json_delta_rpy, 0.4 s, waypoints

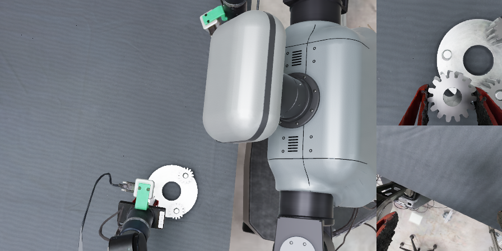R 111 -288 72, -12 18 -98, 37 -91 -21, 92. L 304 189 87, -4 -42 -91, -100 7 1, 42. Camera 202 187 1257, 1 -17 -99, -100 -9 0

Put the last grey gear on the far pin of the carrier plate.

{"left": {"position": {"x": -1.5, "y": 1.7, "z": -6.7}, "rotation": {"roll": -0.1, "pitch": -0.2, "yaw": 0.9}, "grip": 0.00}}
